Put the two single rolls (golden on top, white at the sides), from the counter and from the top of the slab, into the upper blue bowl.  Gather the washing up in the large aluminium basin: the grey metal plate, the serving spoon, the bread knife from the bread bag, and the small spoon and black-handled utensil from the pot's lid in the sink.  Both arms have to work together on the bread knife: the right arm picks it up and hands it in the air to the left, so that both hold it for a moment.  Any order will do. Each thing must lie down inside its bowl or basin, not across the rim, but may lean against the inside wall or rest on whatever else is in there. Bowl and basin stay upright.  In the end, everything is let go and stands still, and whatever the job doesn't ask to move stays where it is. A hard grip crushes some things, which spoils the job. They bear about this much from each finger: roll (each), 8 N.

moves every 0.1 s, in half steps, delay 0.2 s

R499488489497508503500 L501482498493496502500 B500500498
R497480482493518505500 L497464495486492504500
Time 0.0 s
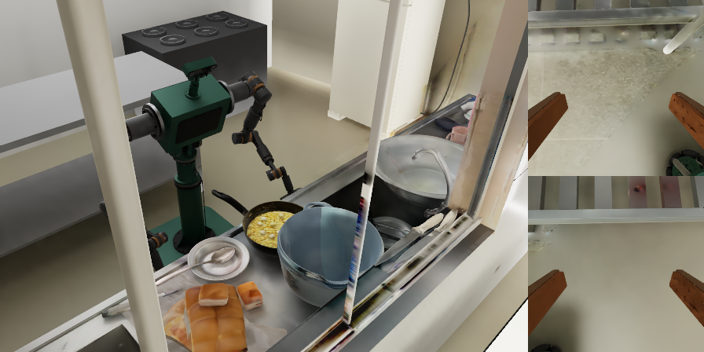C535 R403904586532585459424498436072e327831671 L553910738534586463424502435072e482829827 E500534

R499458470485528505500 L500436494478490505500
R496442462478534507500e533504507 L498418493469488508500
R489414467463532497500e505498531 L498396496461488512500
R475392471448528493500 L498380496454490511500
R460394497450508481500 L497374497453496512500
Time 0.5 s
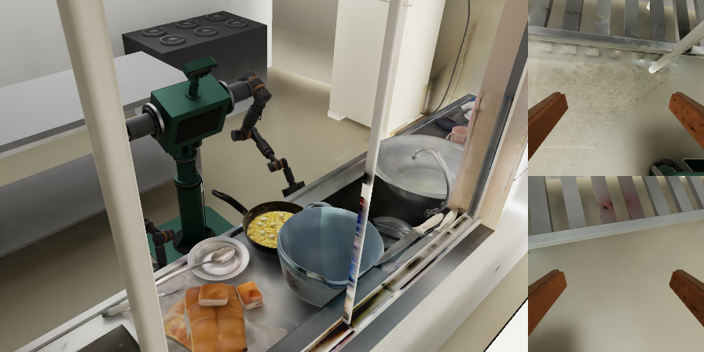C535 R401888576516574435410484460072e329831676 L554891736534577446431482430072e483825836 E500534

R454392511451488474500 L494376500453502515500
R436398519461474475500 L494374500456508515500
R438400526471462475500 L493376499457512516500
R431400522483454477500 L494378498467516520500
R434404522493448481500 L495380493476520522500
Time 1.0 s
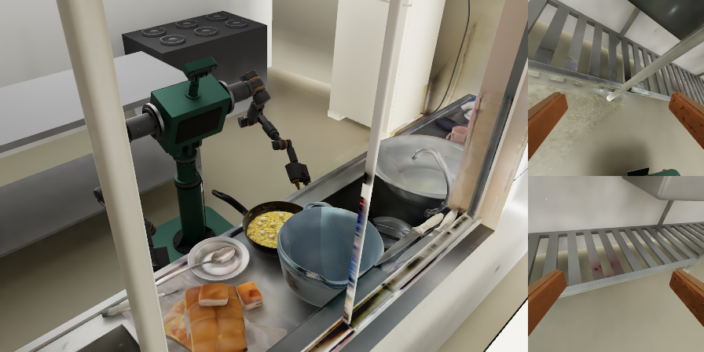C535 R388858577539536415411490455072e306821689 L555855735524549416434445449072e499808858 E500534

R436394513502446486500 L499378486489522525500
R441396510513446490500 L504384483503522524500
R449390498523444498500 L505382475516516521500e642374485
R457392495529444503500 L503388471527512521500
R468388488534448513500 L510380467532510512500
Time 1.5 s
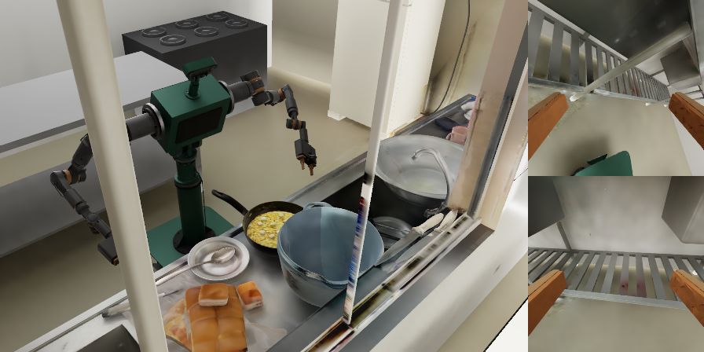C535 R373828580579532448443508418072e269790674 L556822731499548412442428461072e539776866 E500534

R477388481538454520500 L511380462537508506500
R490386481542458525500 L505374457538504498500
R499388476543468529500 L502376457540504490500
R518388479540476537500e568330380 L497376458538504480500
R531388479534484540500 L492376459536504473500
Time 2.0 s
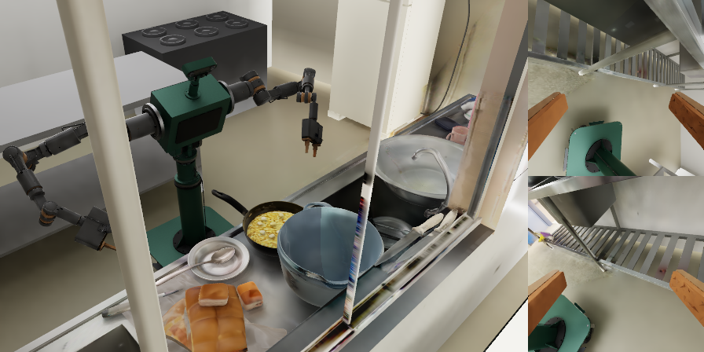C535 R368796576584554500477536410072e259740635 L558790721492575435443443441072e563739845 E500535

R547394485525496542500 L486380461534506463500
R561396486516506545500 L482380459532508456500e417284382
R572400498505514544500 L478398468524508460500e407336405
R581408503495520543500 L481412473517508462500
R588416514484526541500 L484438481512508471500
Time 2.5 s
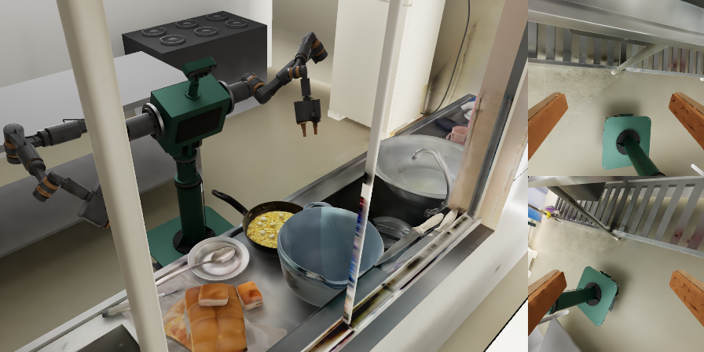C535 R381767572558580513459543420072e281704616 L554758710518589459428483433072e558687816 E500535

R593424521474532540500 L486456486508506478500
R577442523473528532500 L494480495505502488500
R564458520474524525500
R548470517478520520500 L500504503
R540476515480516517500 L499506502
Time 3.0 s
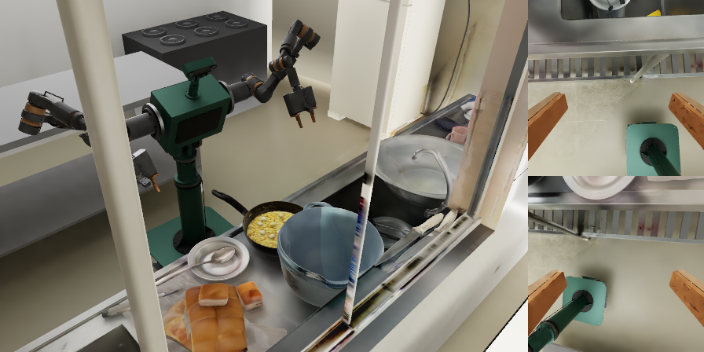C535 R402748578531594484429512430072e307676618 L551748707532588464423501436072e545672807 E500535

R520488507489510509500 L500506500
Re517488514
R497504497
R497504497
R497504497
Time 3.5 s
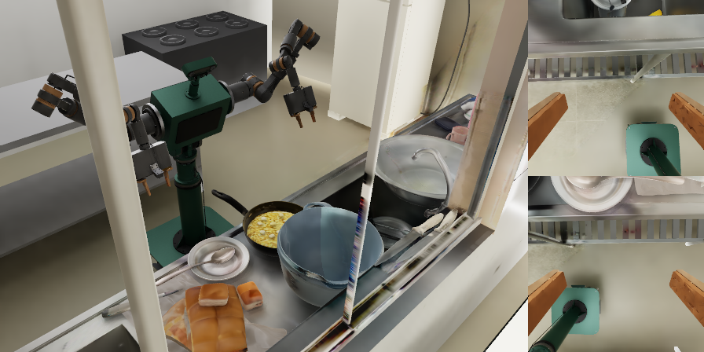C535 R408745580523594474425501434072e319666625 L551748708532588464424501435072e545672808 E500535

R497504497
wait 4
B505499500
B510498501
B514497501
B518496500
B519495500
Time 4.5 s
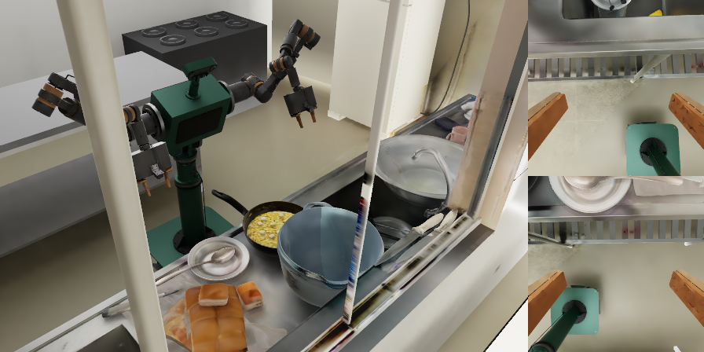C535 R409745579523594474425500434072e320666624 L552748707532588464424501435072e546672806 E500535

B519495501
B519495501
B519495501
B519495500
B519495500
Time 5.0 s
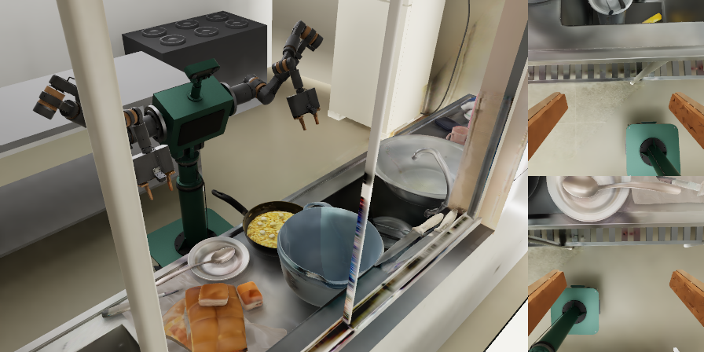C535 R412745573523594474425500434072e323666619 L555748702532588464424501435072e549672801 E500535

B519495500
B519495501
B518495501
B518495501
B518495501
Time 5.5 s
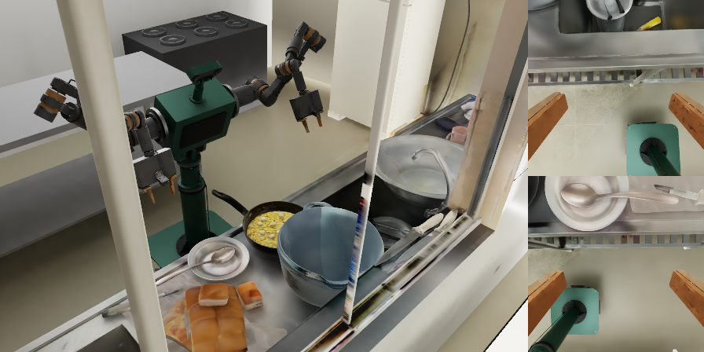C535 R414745568523594474425500434072e326666614 L557748697532588464424501435072e552672797 E500535

B519495501
B519495500
B519495501
B519495501
B519495501
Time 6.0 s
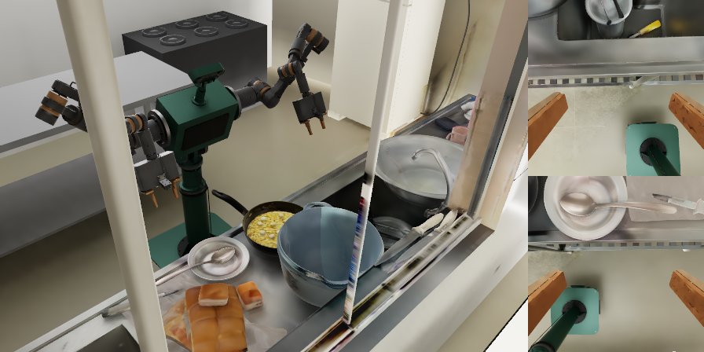C535 R418745563523594474425500434072e329666608 L561748691532588464424501435072e555672791 E500535

B519495501
B519495501
B519495501
B519495501
B518495500
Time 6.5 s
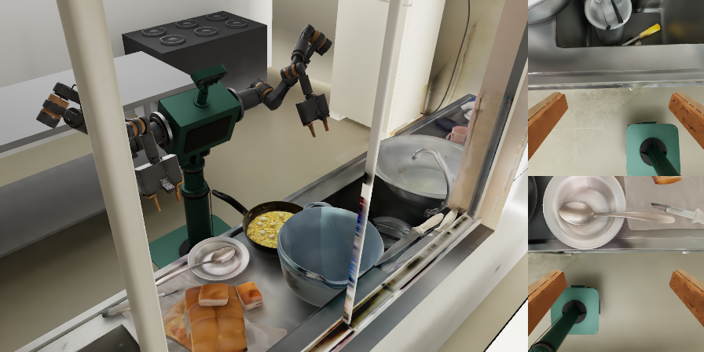C535 R421745557523594474425500434072e333666603 L564748686532588464424501435072e558672786 E500535

B518495500
B518495501
B519495501
B519495501
B519495501
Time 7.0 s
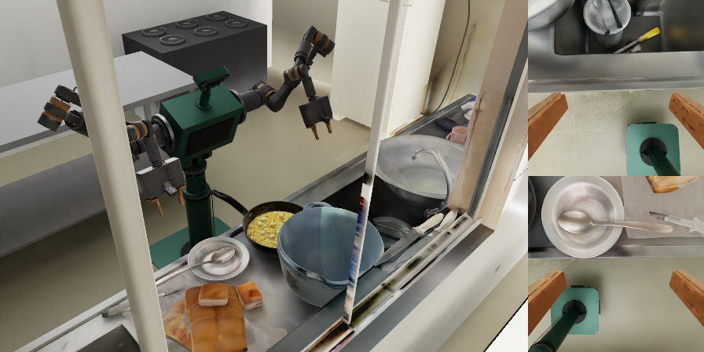C535 R424745552523594474425500434072e336666598 L567748681532588464424501435072e560672781 E500535

B519495501
B519495501
B519495500
B519495500
B519495501
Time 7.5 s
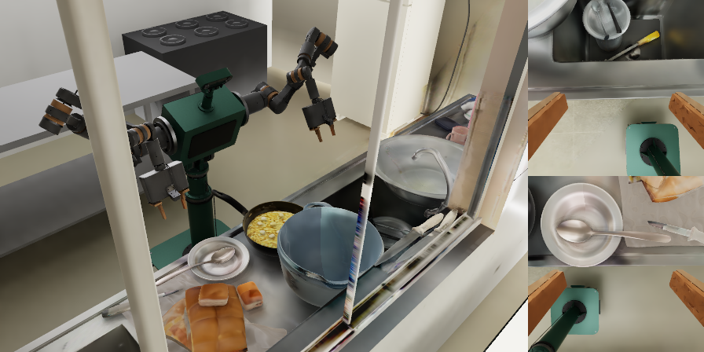C535 R428745547523594474425500434072e339666592 L570748676532588464424501435072e563672776 E500535

B519495501
B519495501
B519495501
B519495501
B518495500
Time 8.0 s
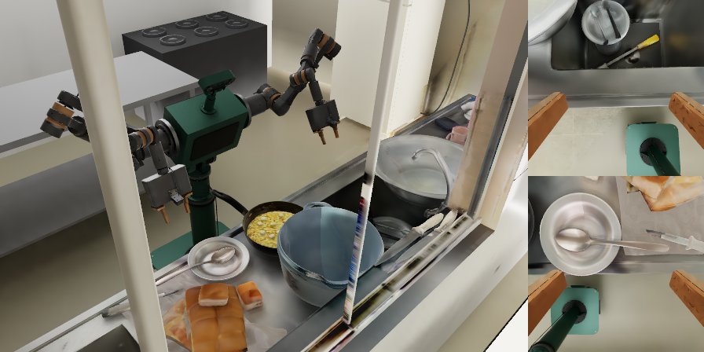C535 R431745542523594474425500434072e342666587 L573748671532588464424501435072e566672771 E500535

B518495501
B518495501
B519495501
B519495501
B519495501
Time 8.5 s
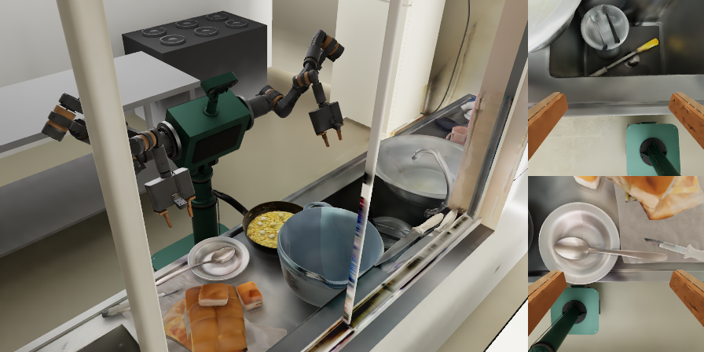C535 R434745537523594474425500434072e345666582 L576748666532588464424501435072e569672766 E500535

B519495501
B519495500
B519495500
B519495501
B519495501
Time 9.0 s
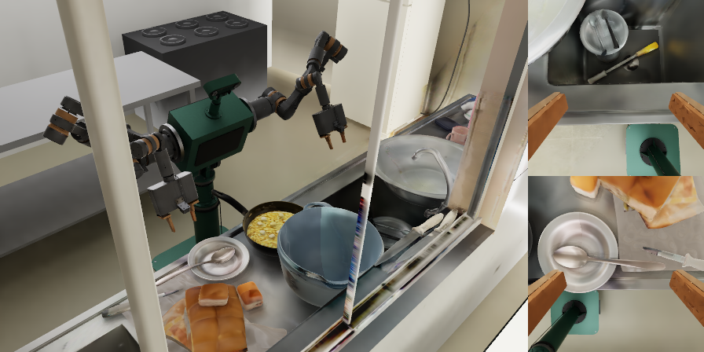C535 R437745531523594474425500434072e348666576 L579748661532588464424501434072e572672761 E500535

B518495501
B518495501
B518495501
B519495501
B519495501
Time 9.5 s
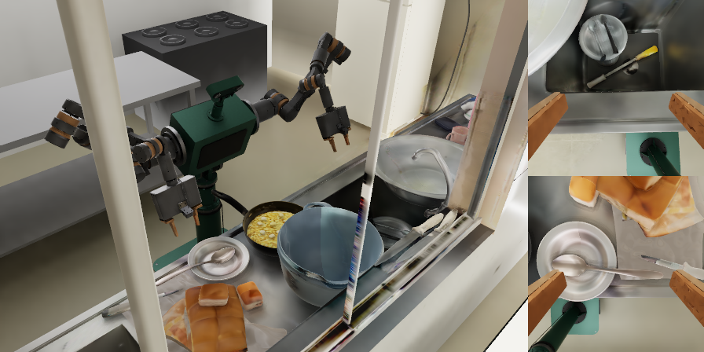C535 R440745526523594474425500433072e352666571 L582748656532588464425501434072e575672756 E500535

B519495501
B519495501
B519495501
B519495501
B519495500
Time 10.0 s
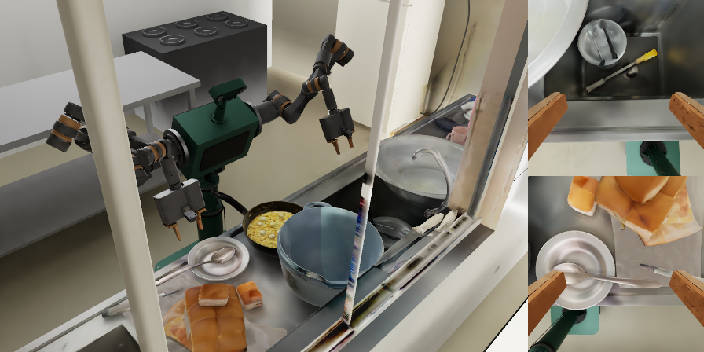C535 R444745521523594474425500433072e355666565 L585748651532588464425501434072e578672751 E500535

B519495500
B519495501
B519495501
B518495501
B518495501
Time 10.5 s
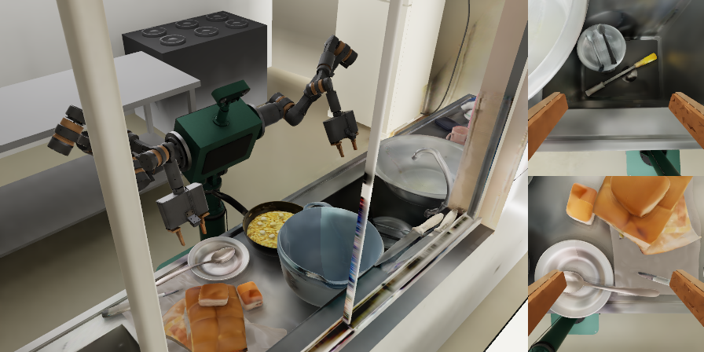C535 R447745515523594474426500433072e358666560 L588748646532588465425501434072e581672746 E500535

B518495501
B519495501
B519495501
B519495501
B519495501
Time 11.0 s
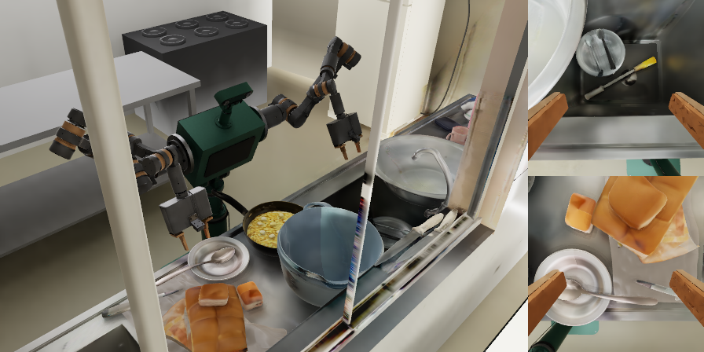C535 R450745510523594474426500433072e361666555 L591748641532588465425501434072e584672741 E500535

B519495501
B519495501
B519495501
B519495501
B519495500
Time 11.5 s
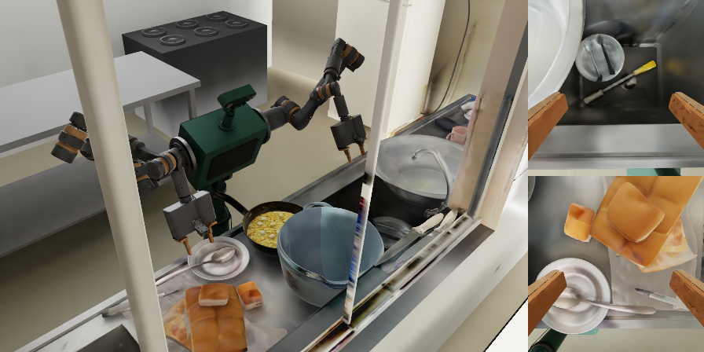C535 R454745505523594474426500433072e364666549 L594748636532588465425501434072e587672736 E500535

B519495500
B519495501
B518495501
B518495501
B518495501
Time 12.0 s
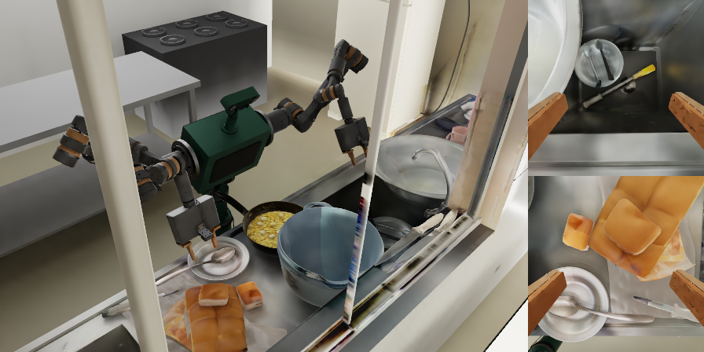C535 R457745500523594474426500433072e368666544 L597748631532588465425501434072e590672731 E500535

B514496501
B509497500
B505498500
hold
hold
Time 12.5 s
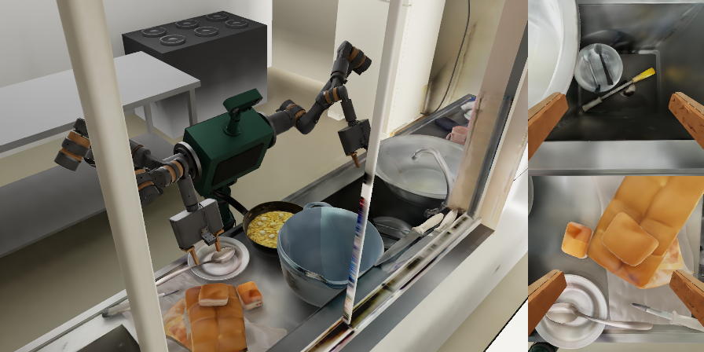C535 R459745496523594474426500433072e370666540 L599748628532588465425501434072e592672727 E500537

hold
hold
E500577
E500577
E500534
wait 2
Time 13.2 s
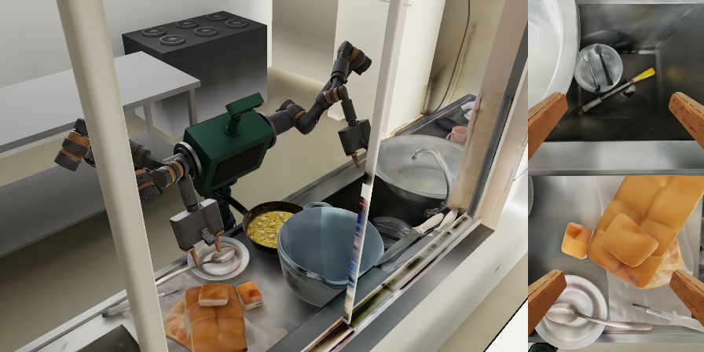C535 R459745496523594474426500433072e370666540 L599748627532588465425501434072e592672727 E500549

hold
R509506505499502501500 L501516499499496499460
R518512510497506503500 L501532496498494496460
R538524523496512504500 L504568493500486492469
R554536532495516506500 L505598488498478490481
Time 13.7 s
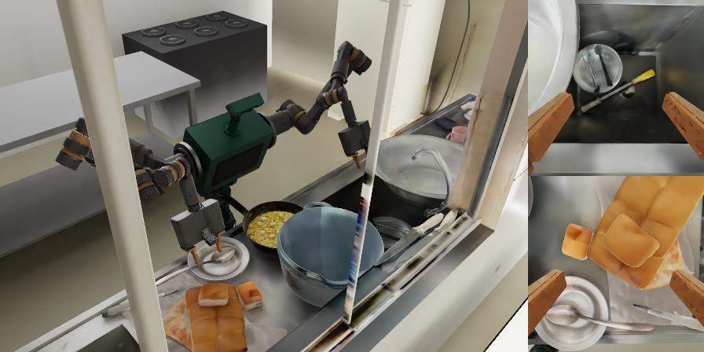C535 R461746497522594473424499435072e376664542 L600751627534587464427501432051e591672722 E500550

R570548541492522509500 L504624490499476486492
R582556546491526510500 L505634488498472485500
R579566547491522510500 L516632485499478486500
R572576543491520510500e648506560 L523636486501482490500
R544580529493512507500e611514543 L543630485501488496500
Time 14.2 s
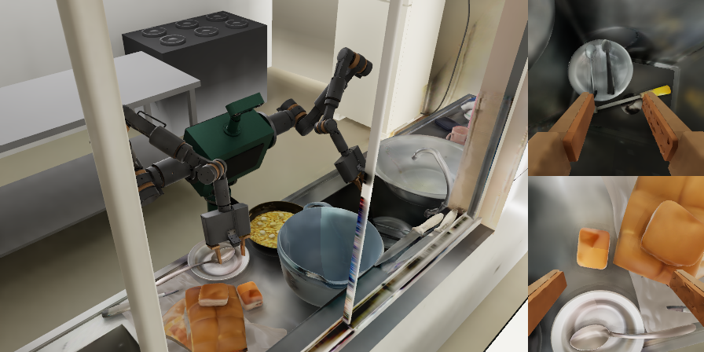C535 R480759508509593464412490453072e402660550 L603781622553579470446505416033e591675699 E500550

R521580513496506504500 L560624484
R506558505 L563610487
R501536501 L560598487
R500516500 L542568492
R497504500 L524544497
